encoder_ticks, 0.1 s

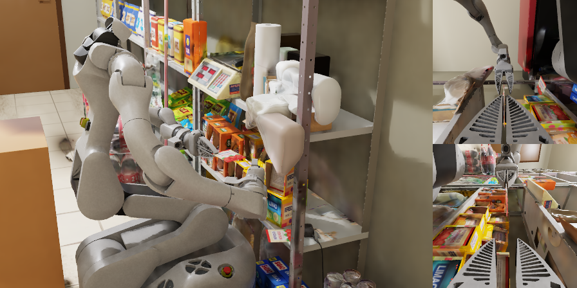R joints -82 -58 -10 -84 -67 55 -40, 437 -150 220, 46 89 -3, 3 2 100, 40. L joints 78 50 16 -93 77 -59 38, 356 30 219, 22 -98 0, 1 0 -100, 4. Camera -303 -1646 915, 35 87 -34, 93 -37 0
1119,1383,1931,1092,1287,2669,1591,40,2940,2622,2227,985,2919,1380,2476,4

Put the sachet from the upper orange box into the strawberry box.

1197,1394,1874,1123,1208,2719,1527,30,2940,2622,2227,985,2919,1380,2476,2
